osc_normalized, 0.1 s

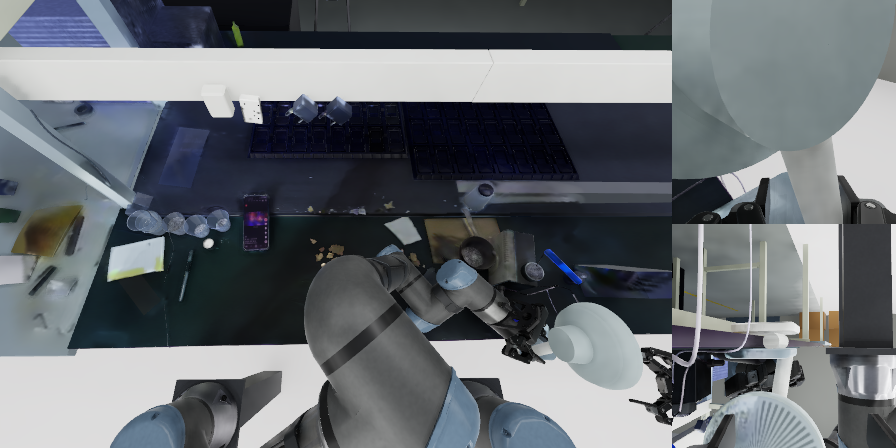R 84 -660 48, 22 96 -19, -97 23 -1, 88. L 141 -496 33, -52 -77 -38, -81 59 -9, 48. Camera 149 13 746, 42 -1 -91, 0 -100 1

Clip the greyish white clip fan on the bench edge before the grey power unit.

[0.000, 0.000, 0.000, 0.000, 0.000, 0.000, -1.00, 0.026, 0.049, 0.023, 0.000, 0.000, 0.000, -0.50]
